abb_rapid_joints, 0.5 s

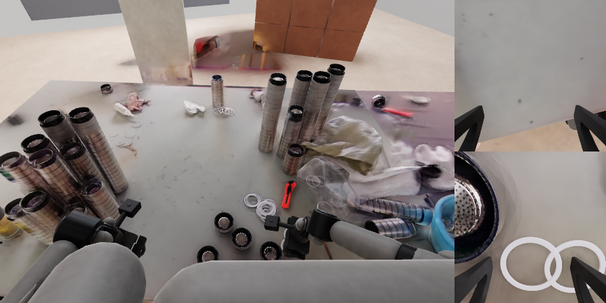R joints -3 40 -47 -100 -20 47 -38, 359 -143 19, 4 15 -99, 95 -33 -1, 71. L joints 42 56 26 -138 29 70 -20, 311 340 131, 23 -7 -97, -31 -95 -1, 84. Torso joints 720. Base. Camera 64 62 771, 69 0 -72, 0 -100 0
T_ROB_R: MoveAbsJ [-3.1,40.5,-47.3,-99.8,-20.0,46.7,-37.8], vmax, fine, tool0;
T_ROB_R: g_MoveTo 71.1;
T_ROB_L: MoveAbsJ [42.0,56.3,26.4,-137.6,28.8,69.9,-19.6], vmax, fine, tool0;
T_ROB_L: g_MoveTo 84.4;
Set_torso [720.0];
Set_base [0.0,0.0,0.0];

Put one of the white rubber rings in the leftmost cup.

T_ROB_R: MoveAbsJ [-2.8,40.3,-47.0,-99.3,-20.2,46.2,-37.4], vmax, fine, tool0;
T_ROB_R: g_MoveTo 72.1;
T_ROB_L: g_MoveTo 83.8;
Set_base [-0.1,0.0,0.0];
